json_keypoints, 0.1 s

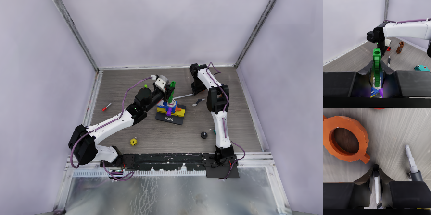R 475 -212 16, 5 -26 -97, -97 -23 1, 14. L 319 -24 308, 72 -70 1, -70 -72 0, 16. Camera -164 11 956, 49 2 -87, -1 -100 -3
{"right": {"points": [468.4, -180.8, 131.9, 491.5, -207.6, 16.0, 458.5, -215.4, 16.2]}, "left": {"points": [233.0, 59.8, 307.6, 306.4, -36.8, 308.3, 331.5, -11.0, 308.4]}}

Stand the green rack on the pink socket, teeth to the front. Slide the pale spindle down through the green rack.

{"right": {"points": [468.9, -182.2, 187.7, 496.5, -211.4, 74.2, 477.2, -216.6, 72.6]}, "left": {"points": [232.8, 59.7, 300.5, 311.8, -31.2, 302.8, 325.8, -16.8, 302.9]}}
